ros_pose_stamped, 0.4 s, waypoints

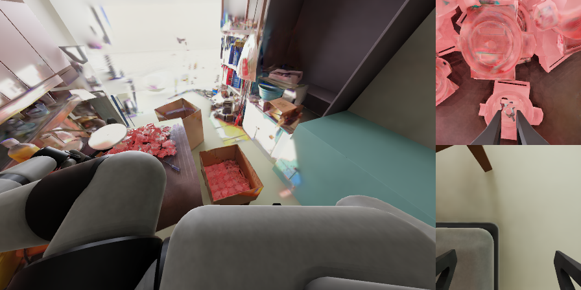R 240 -274 -282, 38 1 -93, 0 -100 -1, 89. L 408 611 25, 33 -16 -93, -46 -89 -1, 13. Base. Camera 65 62 563, 69 0 -72, 1 -100 1
right_pose: {position: {x: 0.2403, y: -0.2745, z: -0.2823}, orientation: {x: -0.981, y: 0.003, z: -0.192, w: 0.005}}
right_gripper: {position: 0.0891}
left_pose: {position: {x: 0.4079, y: 0.6110, z: 0.0250}, orientation: {x: 0.954, y: -0.233, z: 0.181, w: 0.041}}
left_gripper: {position: 0.0134}
base: {forward: 0.0000, left: 0.0000, turn_left: 0.000}

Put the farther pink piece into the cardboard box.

right_pose: {position: {x: 0.2403, y: -0.2745, z: -0.2824}, orientation: {x: -0.981, y: 0.004, z: -0.192, w: 0.004}}
right_gripper: {position: 0.0890}
left_pose: {position: {x: 0.4078, y: 0.6077, z: 0.0329}, orientation: {x: 0.954, y: -0.232, z: 0.182, w: 0.045}}
base: {forward: -0.0002, left: 0.0002, turn_left: 0.000}
